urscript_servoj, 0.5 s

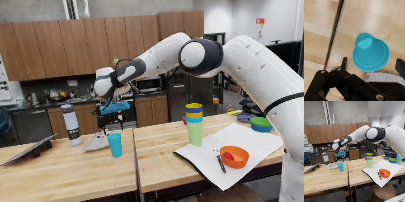R joints 28 42 16 -71 -13 113 34, 587 471 138, 2 1 -100, -19 98 0, 88. Camera -222 447 479, 94 -24 -24, -27 -96 -10
servoj([0.4921, 0.7243, 0.2778, -1.2373, -0.2273, 1.9788, 0.5878])
rq_move(1)

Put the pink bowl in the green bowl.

servoj([0.3416, 0.5785, 0.2315, -1.3800, -0.2309, 1.9351, 0.4186])
rq_move(150)
